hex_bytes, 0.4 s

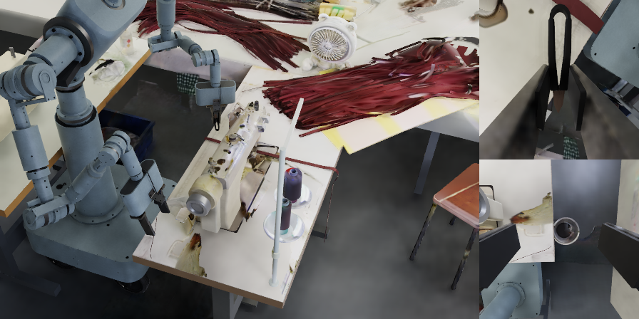R -248 1368 1174, 24 96 -11, -37 -1 -93, 88. L -96 1565 1888, -1 100 -1, -99 -1 -14, 19. Camera 1620, 0 69 73, 100 0 0

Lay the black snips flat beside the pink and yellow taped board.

80080080080080080000A7DD3117EF7FF7EA85FD98
